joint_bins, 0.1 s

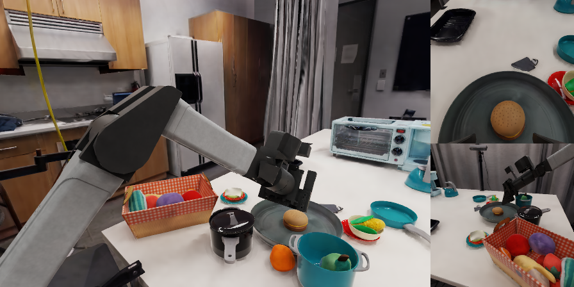R joints -4 132 97 1 -15 -8, 607 -7 94, 82 20 -54, 22 -97 -3, 74. Camera 120 -319 423, 59 76 -26, 78 -62 -4

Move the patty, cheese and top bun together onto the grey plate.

128 128 127 129 128 129 255
